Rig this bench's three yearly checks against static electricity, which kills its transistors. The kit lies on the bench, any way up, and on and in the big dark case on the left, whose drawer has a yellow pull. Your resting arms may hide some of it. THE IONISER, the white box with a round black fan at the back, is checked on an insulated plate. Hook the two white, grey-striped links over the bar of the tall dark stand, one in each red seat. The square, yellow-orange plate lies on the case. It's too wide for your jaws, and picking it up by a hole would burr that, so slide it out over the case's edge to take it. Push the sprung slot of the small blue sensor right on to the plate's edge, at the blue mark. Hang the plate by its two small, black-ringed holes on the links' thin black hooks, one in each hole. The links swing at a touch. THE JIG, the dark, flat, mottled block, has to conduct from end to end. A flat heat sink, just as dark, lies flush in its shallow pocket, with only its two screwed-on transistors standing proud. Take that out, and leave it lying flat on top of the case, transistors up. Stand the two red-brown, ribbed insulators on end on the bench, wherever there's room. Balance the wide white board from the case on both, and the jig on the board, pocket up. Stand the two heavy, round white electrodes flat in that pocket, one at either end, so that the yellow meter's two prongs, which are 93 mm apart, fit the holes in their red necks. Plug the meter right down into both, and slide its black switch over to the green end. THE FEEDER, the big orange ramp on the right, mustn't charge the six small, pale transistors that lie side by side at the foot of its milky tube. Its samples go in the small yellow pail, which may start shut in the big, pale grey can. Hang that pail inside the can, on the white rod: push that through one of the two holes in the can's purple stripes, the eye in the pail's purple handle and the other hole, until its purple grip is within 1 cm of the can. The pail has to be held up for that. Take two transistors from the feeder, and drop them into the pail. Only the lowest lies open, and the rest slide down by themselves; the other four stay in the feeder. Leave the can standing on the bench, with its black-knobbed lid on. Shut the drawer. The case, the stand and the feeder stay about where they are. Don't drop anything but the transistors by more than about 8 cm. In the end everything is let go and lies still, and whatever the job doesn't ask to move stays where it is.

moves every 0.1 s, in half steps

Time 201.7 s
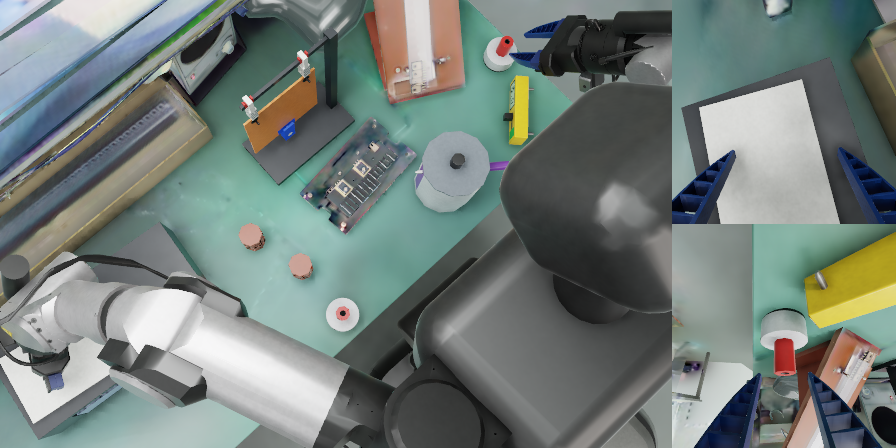C579 R591781392448576538441500419046e665683328 L381775246460588476463508592100e462675251

hold
L503502497
hold
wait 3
L503508495
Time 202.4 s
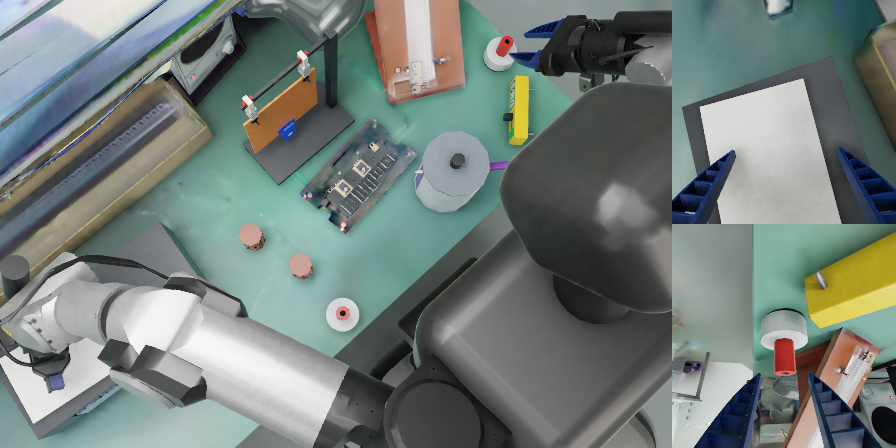C579 R591781392448576538441500419046e665683328 L382776246460588476463508592100e462676251

L506514492
L508516491
L505512490
L505510490
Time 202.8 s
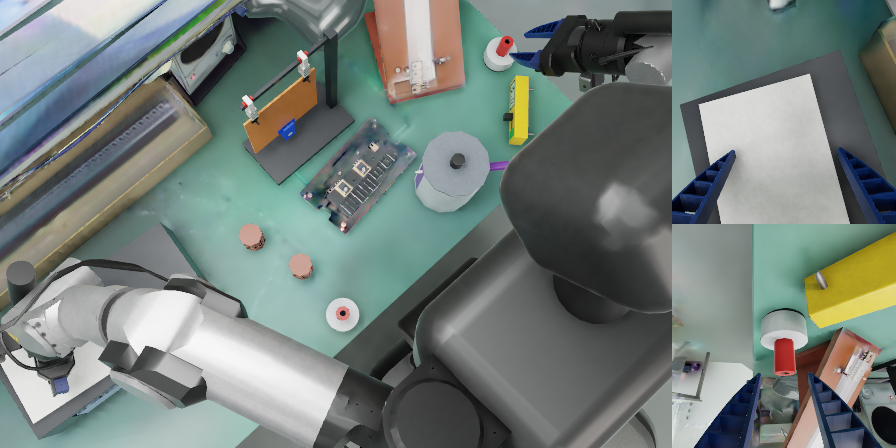C579 R591781392448576538441500419046e665683328 L383778244460589476463508592100e461676251

L506508489e492490485
L509504486e491482484
L515504487
L516504485501498499500
